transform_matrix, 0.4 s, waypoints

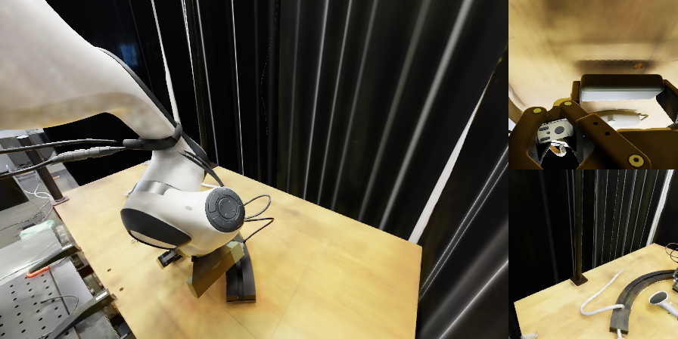R 399 -100 23, 1 64 -77, -100 2 1, 73. Camera 243 -503 480, 67 57 -49, 64 -77 -3
matrix: -0.025 -1.000 0.007 0.399 -0.772 0.024 0.635 -0.100 -0.635 0.010 -0.772 0.023; gripper: 0.073

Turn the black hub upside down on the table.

matrix: -0.035 -0.999 0.022 0.407 -0.765 0.041 0.643 -0.103 -0.643 0.005 -0.766 0.014; gripper: 0.033
